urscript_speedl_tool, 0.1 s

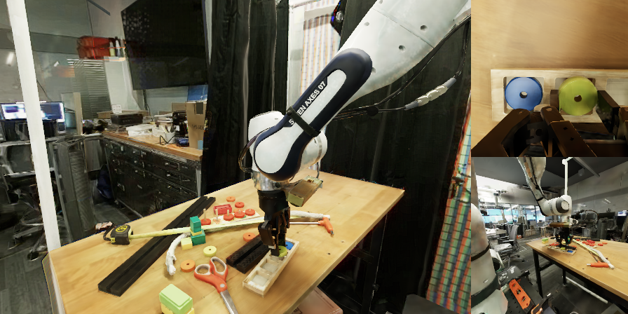R 101 388 551, 11 99 -8, -57 0 -82, 35. Camera 423, -1 25 97, 100 3 0

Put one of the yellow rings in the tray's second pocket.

speedl(in_tool([0.000, 0.000, 0.000, 0.00, 0.00, 0.00]), a=5)
rq_move(255)
